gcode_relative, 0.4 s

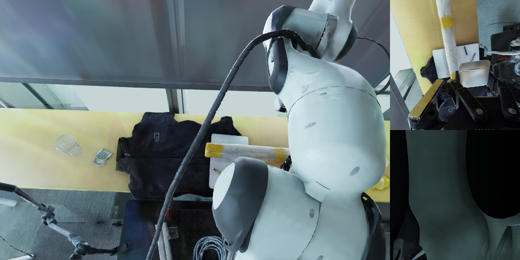R 599 -259 445, -17 4 -98, -98 14 18, 52. Camera 145 13 1029, 50 3 -87, 6 -100 0

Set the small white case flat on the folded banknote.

G91 G1 X4.8 Y45.0 Z-12.4 A-0.3 B-0.5 C-1.6 S12.9
